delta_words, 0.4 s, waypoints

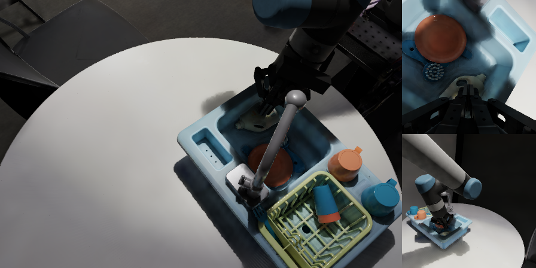R 138 639 393, -34 91 -22, -92 -28 28, 1. Camera 753, 0 89 46, 100 0 0

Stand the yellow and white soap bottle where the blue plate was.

R left 19 down 15 away 6 tipnear 4 cw 38 tipright 17 close 1
